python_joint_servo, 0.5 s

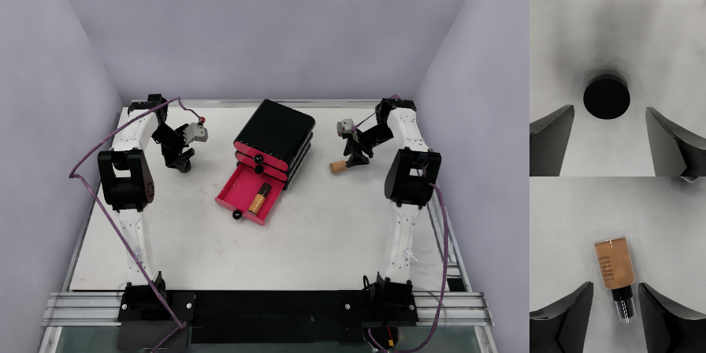R joints -6 142 128 -86 -43 -102, 460 -265 69, -4 70 -71, 100 4 -1, 41. L joints 2 134 116 -69 24 77, 464 293 61, 8 -40 -91, -97 -25 2, 71. Camera -147 7 965, 51 0 -86, 0 -100 0
right.servo_j([-0.108, 2.483, 2.239, -1.496, -0.749, -1.781])
right.gripper.move(0.041)
left.servo_j([0.040, 2.336, 2.023, -1.199, 0.426, 1.342])
left.gripper.move(0.071)

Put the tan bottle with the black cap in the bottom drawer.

right.servo_j([-0.125, 2.497, 2.222, -1.498, -0.833, -1.820])
right.gripper.move(0.040)
